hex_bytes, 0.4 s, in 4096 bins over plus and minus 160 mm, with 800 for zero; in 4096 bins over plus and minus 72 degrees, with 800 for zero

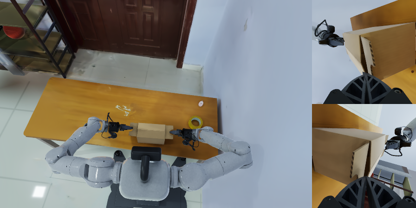R 136 1250 455, -92 35 20, -37 -92 -12, 0. L -153 1248 478, 94 34 7, -35 92 18, 0. Camera 1406, 2 88 48, 100 -2 0

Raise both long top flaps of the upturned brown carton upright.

8128018A27E38058D7FFF81C8098A48187FB72CFFF
